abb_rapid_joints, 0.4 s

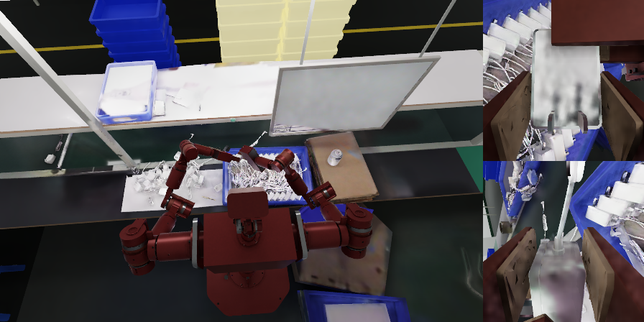R joints 142 -92 -121 -92 28 83 85, 490 -9 241, 61 51 -61, -36 -51 -78, 25. L joints 36 100 -62 -76 -58 87 -13, 470 27 241, 4 -79 -61, -61 -50 61, 36. Camera -169 23 1401, 47 -2 -88, -7 -100 -1
T_ROB_R: MoveAbsJ [142.3,-92.2,-120.7,-91.7,28.2,83.1,85.4], vmax, fine, tool0;
T_ROB_R: g_MoveTo 25.0;
T_ROB_L: MoveAbsJ [36.2,100.4,-62.5,-75.6,-57.6,87.3,-12.7], vmax, fine, tool0;
T_ROB_L: g_MoveTo 35.5;

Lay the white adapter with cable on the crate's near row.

T_ROB_R: MoveAbsJ [142.2,-92.2,-120.7,-91.7,28.2,83.0,85.4], vmax, fine, tool0;
T_ROB_R: g_MoveTo 0.0;
T_ROB_L: g_MoveTo 60.2;
